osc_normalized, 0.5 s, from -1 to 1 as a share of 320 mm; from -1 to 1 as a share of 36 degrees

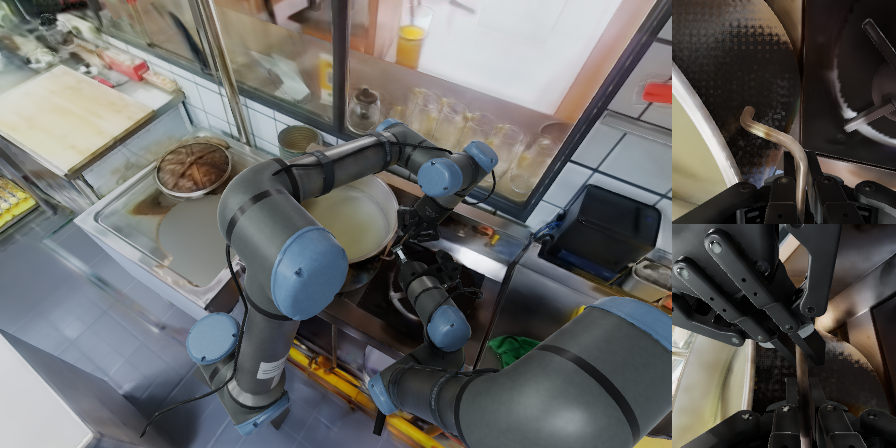R 431 70 195, 65 62 -43, 0 -57 -82, 9. L 468 70 192, -31 31 -90, 1 -94 -33, 9. Camera -88 -62 1006, 50 31 -81, 53 -85 0

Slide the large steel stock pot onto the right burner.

[0.001, -0.022, 0.001, 0.000, 0.000, 0.000, 1.00, 0.003, -0.022, 0.001, 0.000, 0.000, 0.000, 1.00]
